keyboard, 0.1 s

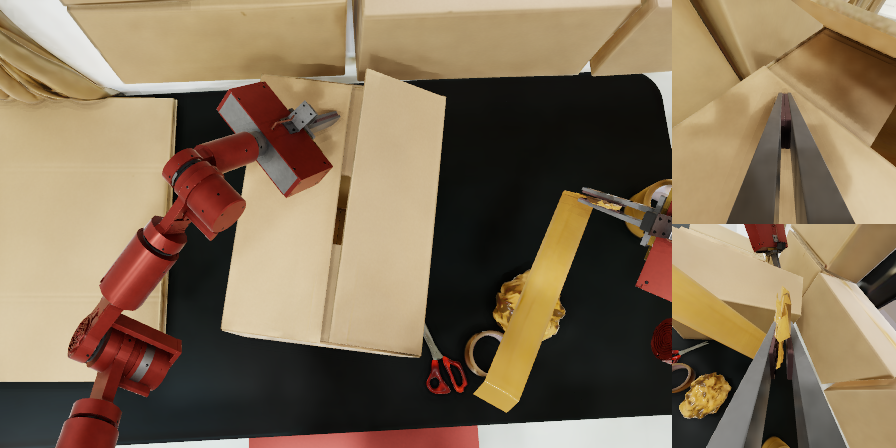R 335 824 203, -71 52 48, 28 -42 86, 6. L -9 958 361, 58 67 46, 61 1 -79, 0. Camera 1221, 0 98 20, 100 0 0

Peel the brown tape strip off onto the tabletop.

R> w7 i1 j1 x6
